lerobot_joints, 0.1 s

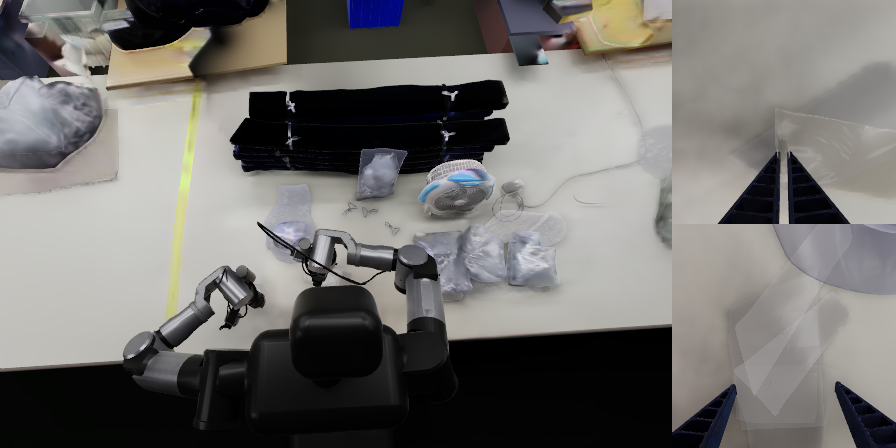R joints -69 -23 70 -86 -61 82 -79, 333 9 33, 4 10 -99, 91 -41 -1, 84. L joints -15 61 -33 -122 50 82 -108, 253 264 17, 0 0 -100, 52 85 0, 8. Camera 20 -28 1292, 37 -2 -93, -6 -100 -1
{"right_j1.pos": -69.4, "right_j2.pos": -22.7, "right_j3.pos": 69.9, "right_j4.pos": -86.1, "right_j5.pos": -61.0, "right_j6.pos": 81.7, "right_j7.pos": -78.8, "right_grip.pos": 81, "left_j1.pos": -14.7, "left_j2.pos": 61.3, "left_j3.pos": -33.3, "left_j4.pos": -121.9, "left_j5.pos": 50.4, "left_j6.pos": 81.8, "left_j7.pos": -107.9, "left_grip.pos": 8}

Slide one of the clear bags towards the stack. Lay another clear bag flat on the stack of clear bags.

{"right_j1.pos": -70.7, "right_j2.pos": -18.5, "right_j3.pos": 70.1, "right_j4.pos": -81.7, "right_j5.pos": -60.0, "right_j6.pos": 79.3, "right_j7.pos": -81.0, "right_grip.pos": 76, "left_j1.pos": -14.7, "left_j2.pos": 61.3, "left_j3.pos": -33.3, "left_j4.pos": -121.9, "left_j5.pos": 50.4, "left_j6.pos": 81.8, "left_j7.pos": -107.9, "left_grip.pos": 0}
